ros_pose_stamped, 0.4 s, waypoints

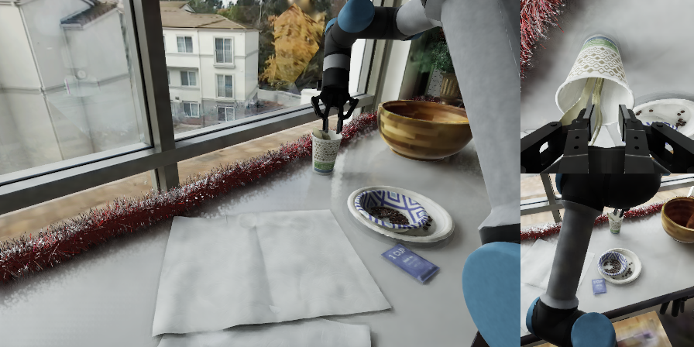R 593 -286 139, -33 40 -86, -76 -64 0, 26. Camera 157 420 390, 64 -63 -45, -69 -72 3
pose: {position: {x: 0.5927, y: -0.2862, z: 0.1388}, orientation: {x: -0.874, y: 0.406, z: 0.242, w: 0.115}}
gripper: {position: 0.0258}

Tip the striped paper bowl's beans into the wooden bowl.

pose: {position: {x: 0.5742, y: -0.3006, z: 0.1715}, orientation: {x: -0.895, y: 0.357, z: 0.227, w: 0.142}}
gripper: {position: 0.0260}
